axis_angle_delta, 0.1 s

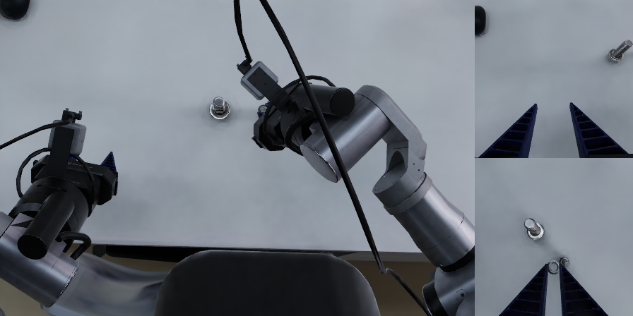R 412 -44 81, 35 41 -84, 77 -64 0, 18. L 324 226 119, 65 -12 -75, -18 -98 0, 48. Camera 132 -5 1137, 18 0 -98, 3 -100 0

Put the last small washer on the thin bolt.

right position: 0.9 -0.6 -0.2; rotation: 0.08 -0.02 -1.00 1.0; gripper: 1.1
left position: 0.0 0.0 0.0; rotation: 0.82 -0.03 -0.58 0.1; gripper: 4.9
